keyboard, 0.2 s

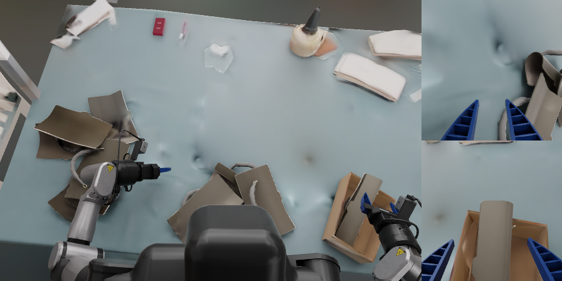R 579 1048 254, 19 60 78, 94 13 -33, 89. L -159 1160 399, 67 69 29, 74 -65 -16, 32. Camera 1252, 1 91 41, 100 -1 0

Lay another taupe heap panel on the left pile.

L> d33 f9 s52 k1 e12 l2 x1
